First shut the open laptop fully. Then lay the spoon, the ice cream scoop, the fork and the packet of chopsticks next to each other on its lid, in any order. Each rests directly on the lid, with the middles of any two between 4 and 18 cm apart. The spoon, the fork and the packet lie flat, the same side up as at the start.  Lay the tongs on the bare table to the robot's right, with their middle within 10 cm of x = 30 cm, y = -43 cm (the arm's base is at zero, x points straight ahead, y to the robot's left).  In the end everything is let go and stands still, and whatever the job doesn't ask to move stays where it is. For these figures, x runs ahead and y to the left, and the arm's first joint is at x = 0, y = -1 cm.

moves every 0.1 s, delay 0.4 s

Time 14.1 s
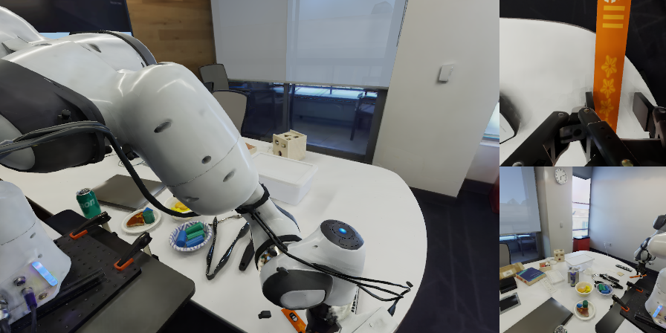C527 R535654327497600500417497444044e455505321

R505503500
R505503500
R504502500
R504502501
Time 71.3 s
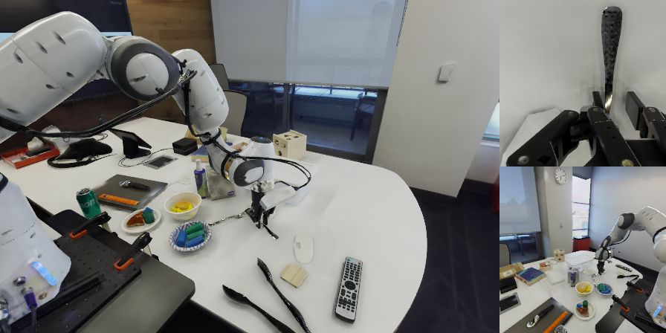C527 R506653432499600501420500440030e445503381

R499499500500500500490
R499499499500500500490
R499499499500500500490
hold
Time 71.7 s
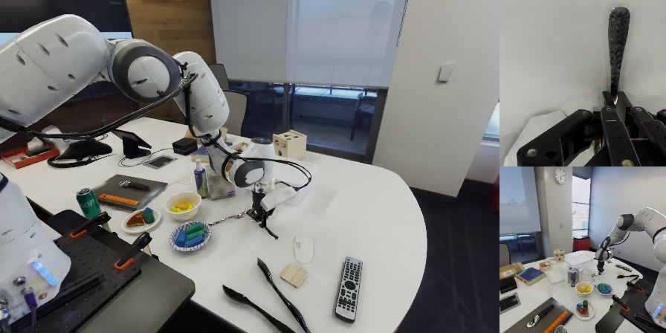C527 R506654433500600501420500440010e445504381

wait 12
R499499499
R499499499
R499499499
R499499499
hold
hold
hold
hold
hold
hold
R500489501
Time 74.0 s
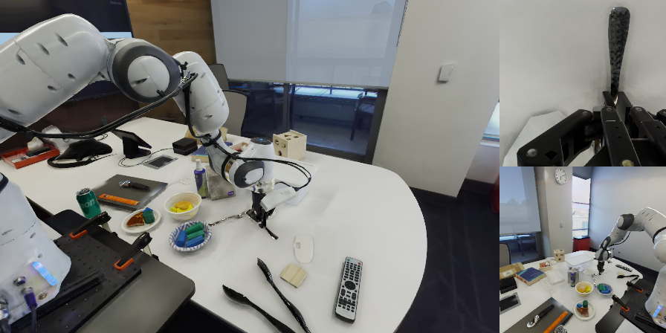C527 R506654432500600501420500440010e445504381

R500479501
R500458500
R498441500
R489423502
R480412505
R462412513499500504490
R447417520499500504490
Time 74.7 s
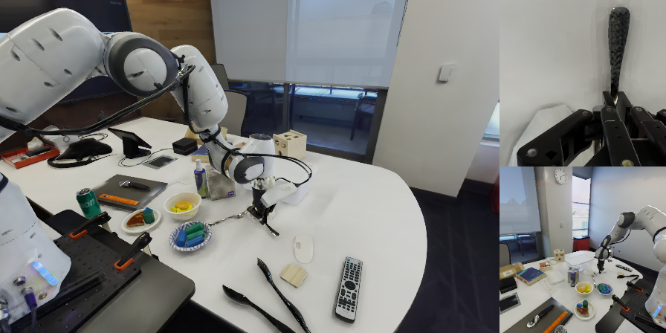C527 R508646433502600502420502440010e443497380

R432431528499499503490
R423442533499498503490
R416455536499495503490
R415463538499493503490
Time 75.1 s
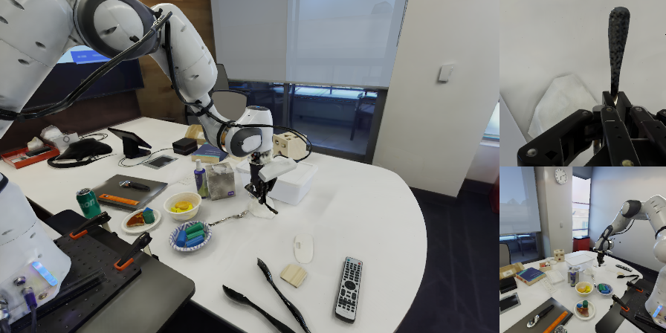C527 R503622437502600501420502440010e435481377

R416471539499492503490
R417476540499492502490
R419482541500491502490
R420485542499491501490
